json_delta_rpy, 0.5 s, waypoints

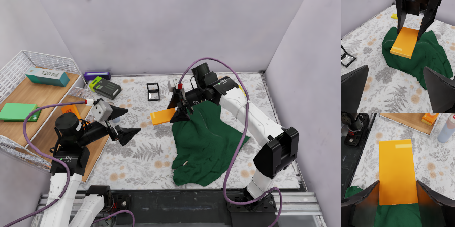R 282 24 283, -20 90 -38, 98 20 -2, 54. L 228 162 333, 57 -82 -7, -82 -57 0, 90. Camera -121 7 903, 55 2 -84, 0 -100 -3

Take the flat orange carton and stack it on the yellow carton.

{"right": {"position": {"x": 101.1, "y": -140.6, "z": -34.2}, "rotation": {"roll": 0.1, "pitch": -0.8, "yaw": -30.0}, "grip": 0.14}, "left": {"position": {"x": 28.4, "y": 62.3, "z": 65.7}, "rotation": {"roll": 0.2, "pitch": -0.2, "yaw": 33.3}}}
